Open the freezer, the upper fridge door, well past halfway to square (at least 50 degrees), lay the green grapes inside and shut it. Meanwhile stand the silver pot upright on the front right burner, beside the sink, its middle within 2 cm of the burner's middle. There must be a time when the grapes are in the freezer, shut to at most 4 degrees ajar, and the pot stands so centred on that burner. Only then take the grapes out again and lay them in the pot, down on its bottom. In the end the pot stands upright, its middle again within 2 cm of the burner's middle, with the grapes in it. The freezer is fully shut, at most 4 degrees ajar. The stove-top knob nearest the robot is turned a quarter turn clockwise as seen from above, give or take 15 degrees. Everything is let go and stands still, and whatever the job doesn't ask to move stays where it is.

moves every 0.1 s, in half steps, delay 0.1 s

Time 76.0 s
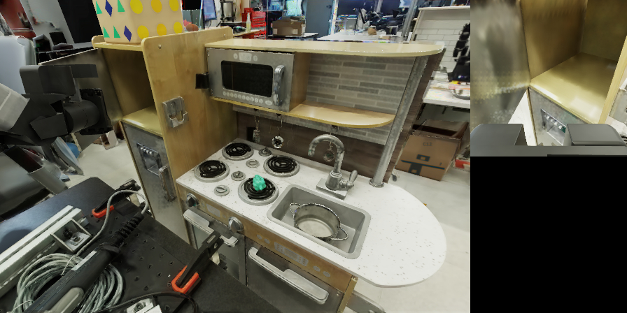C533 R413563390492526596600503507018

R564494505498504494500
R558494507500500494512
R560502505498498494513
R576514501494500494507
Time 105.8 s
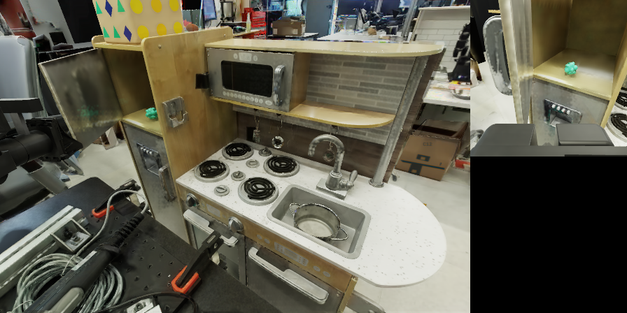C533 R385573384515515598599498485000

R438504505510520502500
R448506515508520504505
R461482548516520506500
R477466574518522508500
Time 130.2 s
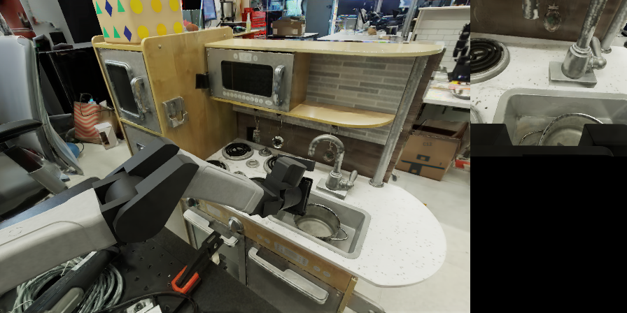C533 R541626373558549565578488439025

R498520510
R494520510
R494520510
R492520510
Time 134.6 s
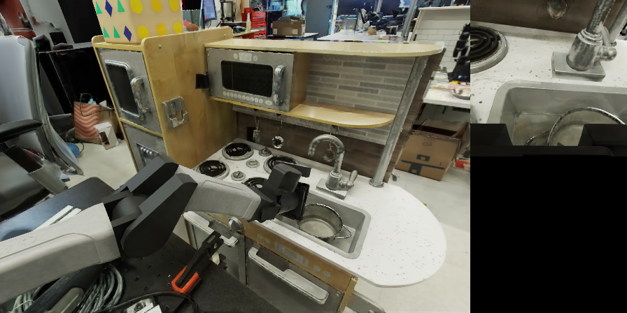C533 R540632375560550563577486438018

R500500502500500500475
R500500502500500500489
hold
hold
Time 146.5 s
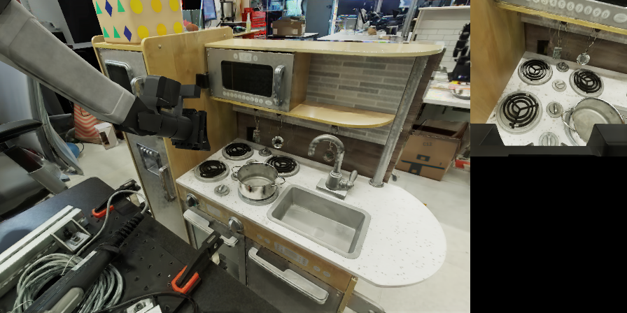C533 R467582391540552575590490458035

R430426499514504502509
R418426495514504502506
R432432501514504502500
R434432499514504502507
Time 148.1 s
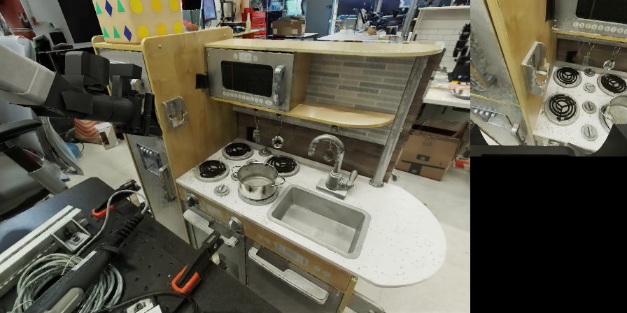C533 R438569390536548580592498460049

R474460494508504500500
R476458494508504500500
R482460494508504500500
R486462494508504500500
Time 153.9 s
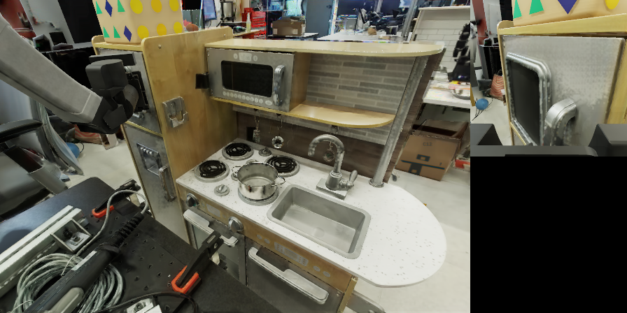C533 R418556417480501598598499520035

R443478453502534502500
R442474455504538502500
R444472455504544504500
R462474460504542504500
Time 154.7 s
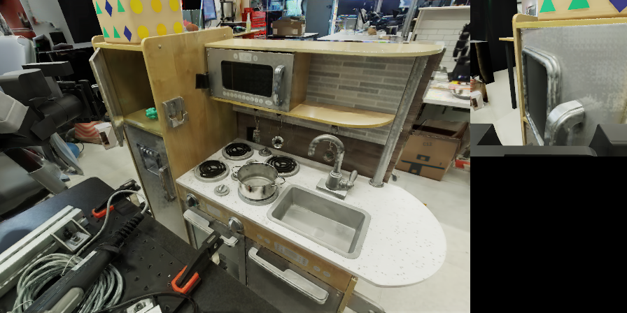C533 R394557408511503599599498489035

R501470430506524504500
R523470412506518504500
R543476404506506502491
R551482407506498502491
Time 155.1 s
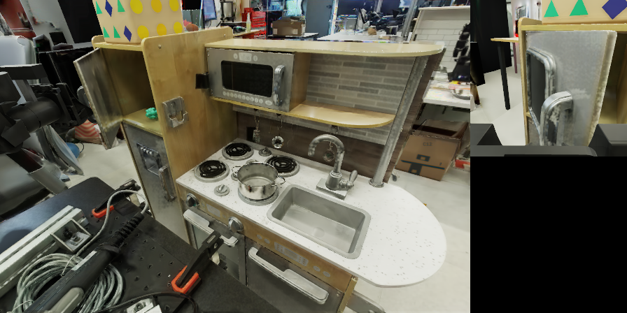C533 R392555396516501599599499484026

R547490423504492502500
R561492445502484500494
R564490461502474500490
R572486481504464500486
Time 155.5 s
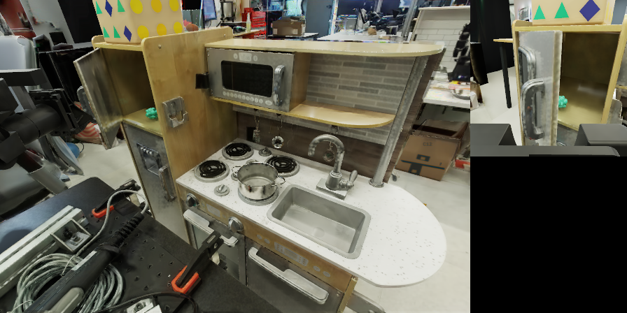C533 R404556389510502599600499490011

R570482497504456500494
R544482500504458500500
R526482516504454500500
R520490526502450500496
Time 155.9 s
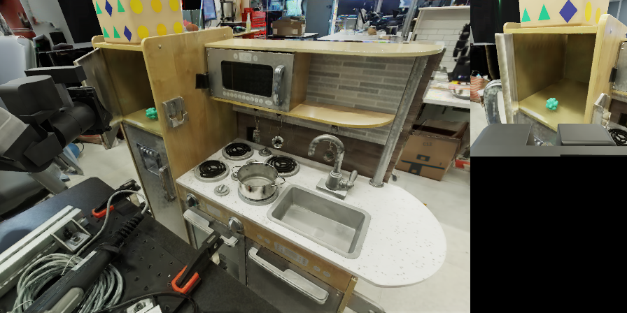C533 R414554391492500600600499508001

R504498542500450500500
R483498554500450500500
R455494552500454500500
R448494541500460500500
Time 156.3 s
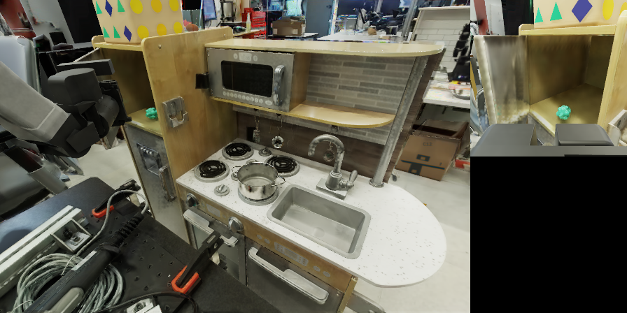C533 R414554401470501595595499530000

R436494509500474500500
R418496487500484502500
R428500479500490502500
R434500471500500502500
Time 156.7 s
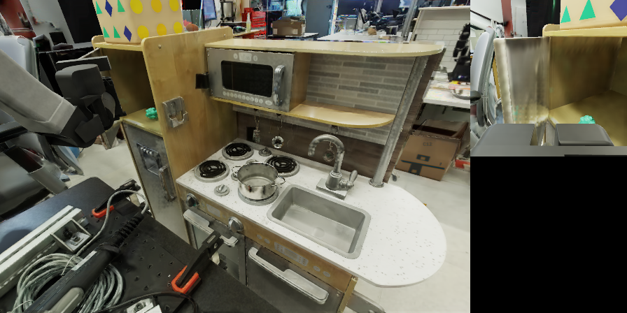C533 R401555402458501591591499542000

R446492469500508502500
R450488469500512502500
R452480473502512502500
R466480478504514502500
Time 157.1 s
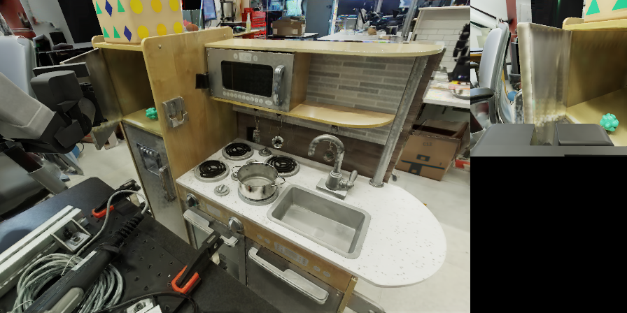C533 R392557399459502591591500541000

R478478482504516502500
R486478484504514502500
R490478484504514502500
R494478484504512502500
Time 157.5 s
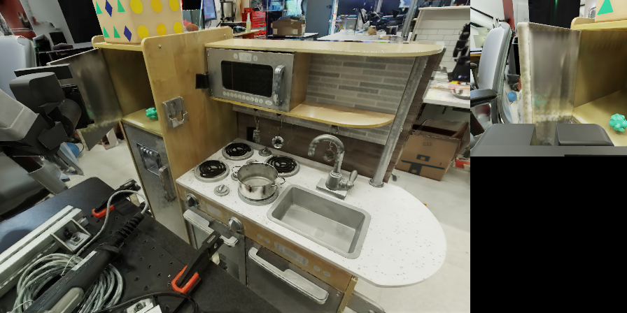C533 R387557399463502593593500537000

R494478482504510502500
R492478482504510502500
R490478482504510502500
R492478482504508502500
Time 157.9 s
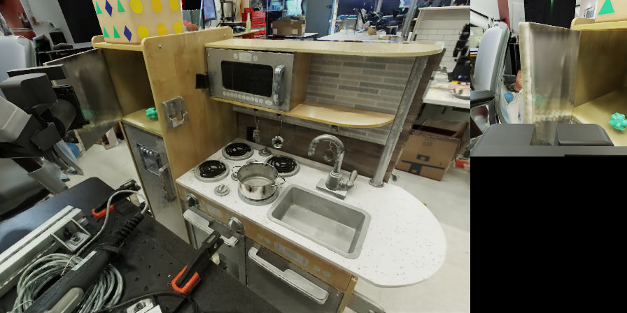C533 R385557398467502594594499533000

R498478482504506502500
R504478484504506502500
R504478484504504502500
R504478484
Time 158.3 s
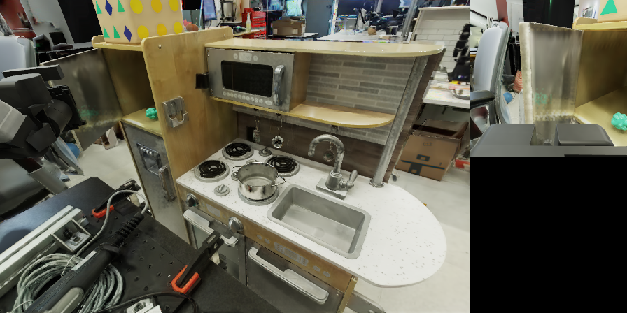C533 R384557398467502594594499533000

R504478484
R504480488
R506488494
R504498496
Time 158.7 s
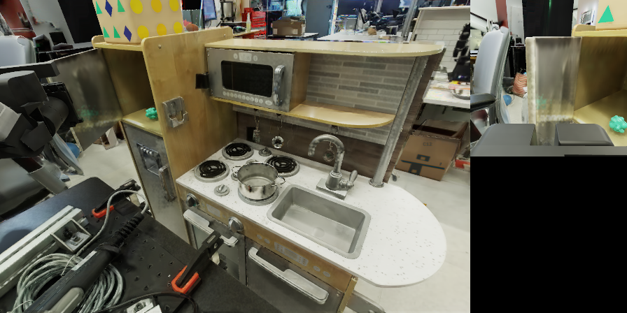C533 R384554397468500595595499532000

R502504498
hold
hold
hold
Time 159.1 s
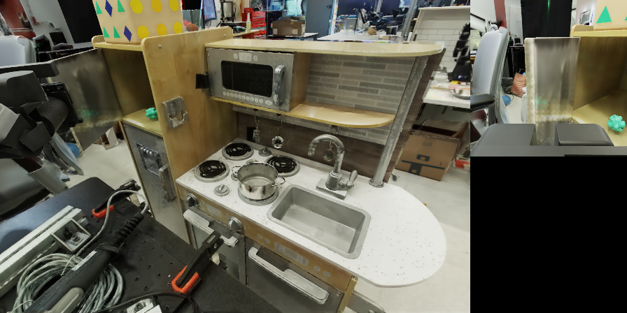C533 R384554396468500595595499532000

R514504504496506500500
R526508508492512498500
R552516517484524498500
R576518527480532496500
R566500529490528496500
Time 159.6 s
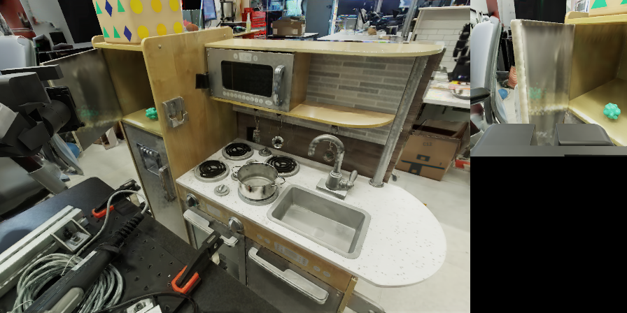C533 R389561396477513596597502523000

R576486545494532496514
R581492555490534496508
R573494551492530496507
R571504563494530496516
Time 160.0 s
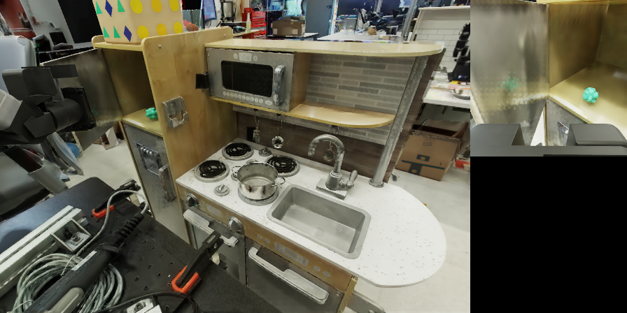C533 R398559402491518598600501509009

R563530573488528498526
R563550581482530498511
R553544559488524500500
R551538563490522500525
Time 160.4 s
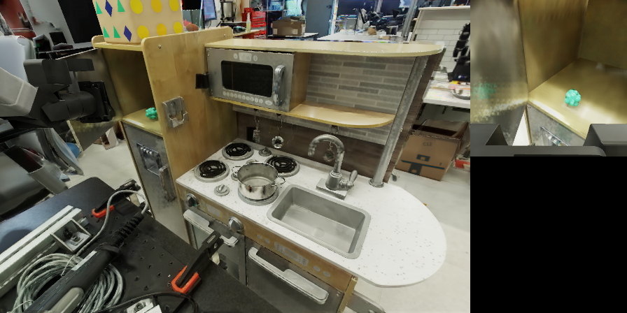C533 R403563411501525597600500499028

R549538573490522500527
R547540581490522500515
R543540562492520500500
R539538552492518502504
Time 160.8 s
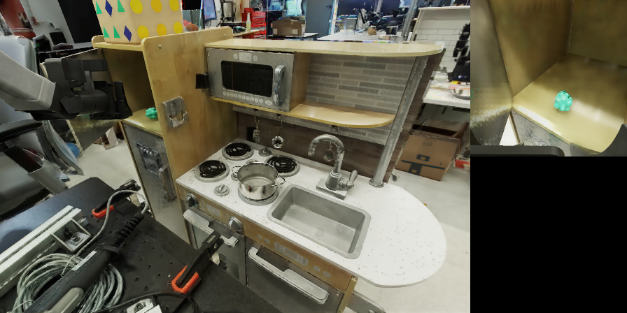C533 R407567421511529595599500489055

R536538546492516502505
R534534544494514502500
R532534538494512500500
R530534532494510500500
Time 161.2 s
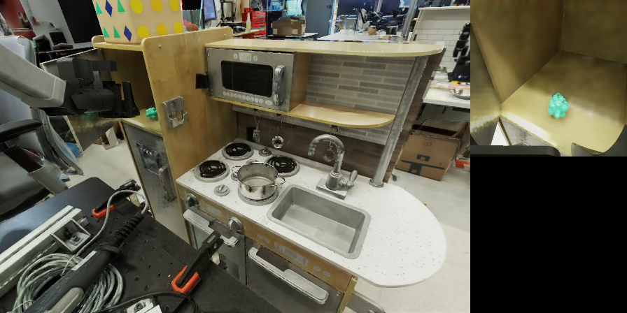C533 R409568427515531594599500484060

R528534528494508500500
R526532520494506500500
R524534520494506500500
R526534522494508500500
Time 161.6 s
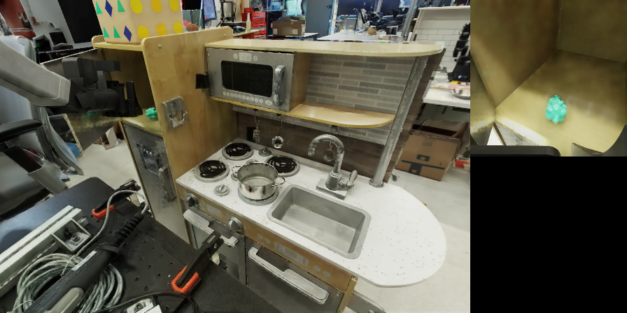C533 R410569429517532593598500482060

R528536524494508500500
R526536520494508500500
R524534514494506500500
R522532510494504500500
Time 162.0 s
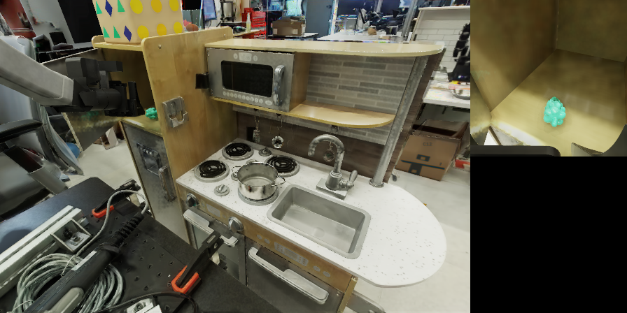C533 R411570431519533593598500480060

R520530510
R520530510
R520530510
R518528504
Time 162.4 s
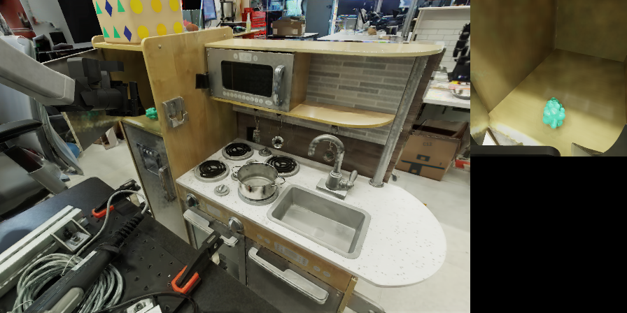C533 R413572432520534592598499479060

R512518502
R504504502
R498494504
R498494504
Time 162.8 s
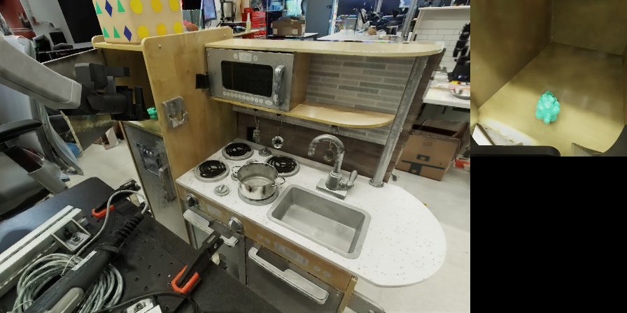C533 R414574432521535591598499478060

R498496502
hold
hold
hold
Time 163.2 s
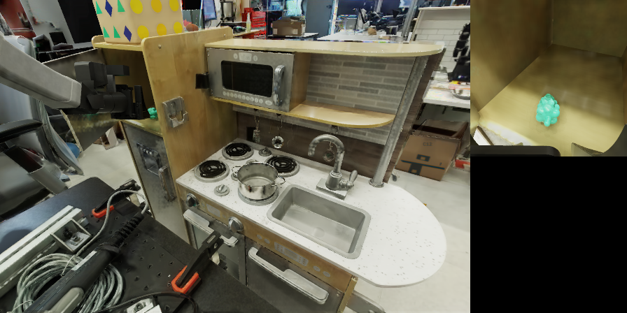C533 R414574433521535592598499478060

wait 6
R502506512
R504510526500502500500
R510516546
R513518554500506500500
R512514540
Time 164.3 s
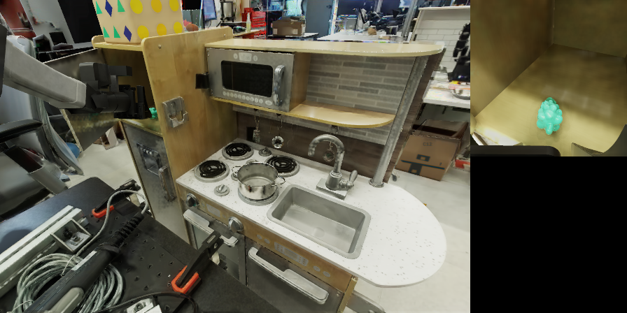C533 R414576439521535591598499478060

R514510534
R516504534502506500500
R518502536504506500500
R518504522504506500500
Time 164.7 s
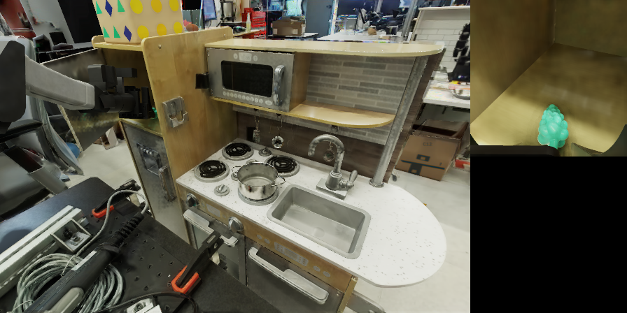C533 R415578445521535591598499478060

R518506516502506502500
R518506516
R518504518
R518504518
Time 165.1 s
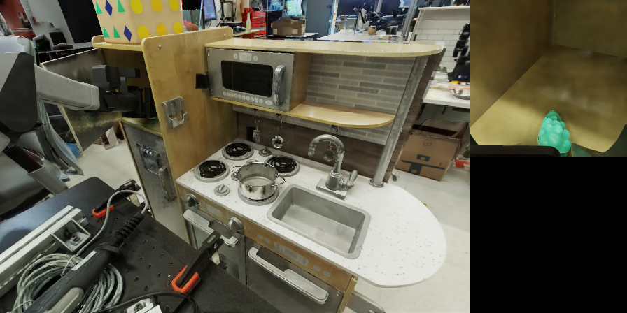C533 R416579448521535591597500477060

R514504512
R514504512
R514504512
R514504512
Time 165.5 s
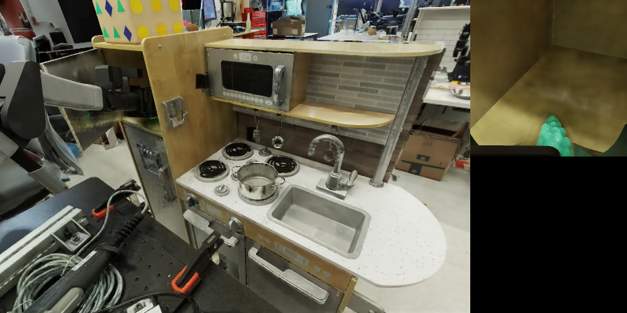C533 R416579450522535591597500477060

R514504506
R512502502
R512502500500504500495
R512502500500504500495
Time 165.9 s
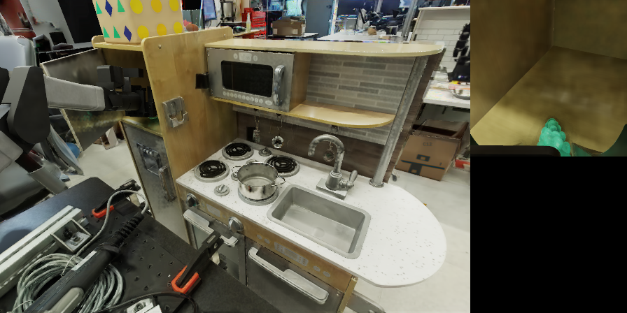C533 R417579450522535591597500477054

R512502500500504500490
R510504500500504500490
R508504500500502500495
R504502500500502500490
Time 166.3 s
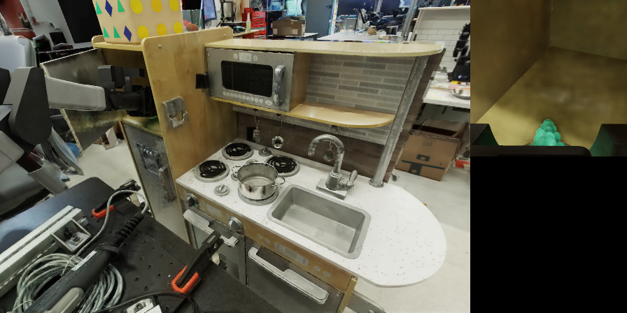C533 R418580451523535591597500476041

R502502500500500500490
R500500500500500500490
R498500500500500500490
R498500500500500500495
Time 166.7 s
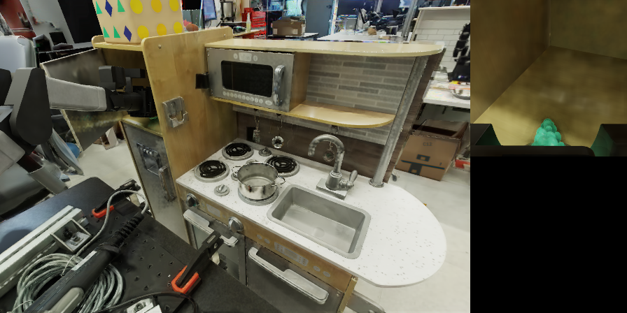C533 R418580451523535591597500475036

R498500500500500500490
R498500500500500500495
R498500500500500500495
R498500500500500500495
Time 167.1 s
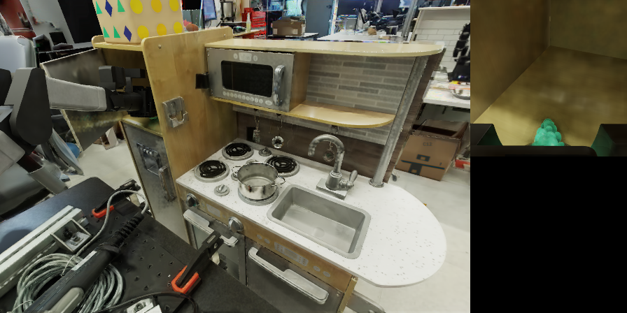C533 R418580451523535591597500475035

R498500500500500500505
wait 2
R498492502
R498486502502500500500
R498472502504500500500
R498460502506500500500
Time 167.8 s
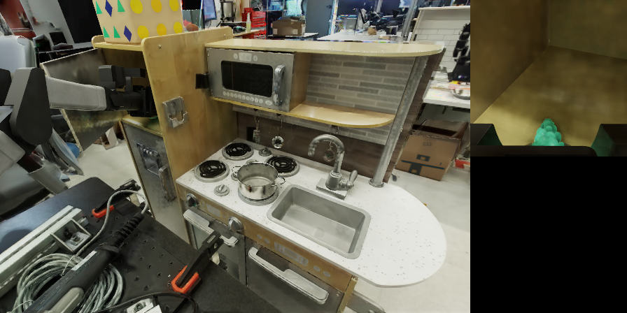C533 R418580450524535591597500475035

R492452484
R488442464504498500500
R481434440500498500500
R475426428
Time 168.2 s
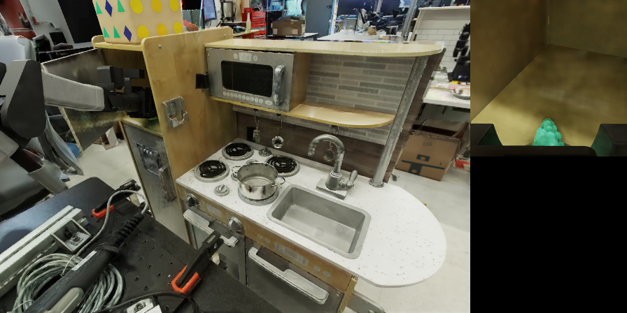C533 R418580445524537590597499475035

R473424422
R469428420506500500500
R465436432506498500500
R461442430508498500500
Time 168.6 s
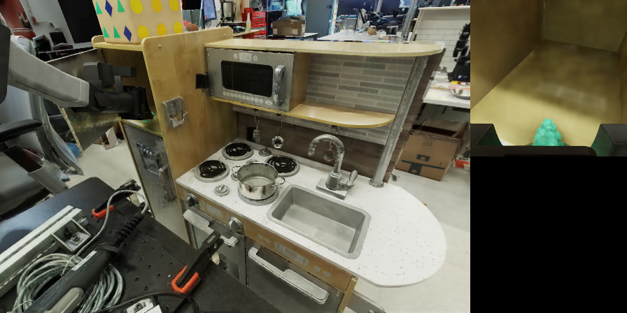C533 R416575433525538589596499474035

R461446422508498500500
R467450424506498500500
R479450422506500500500
R489450418506502500500
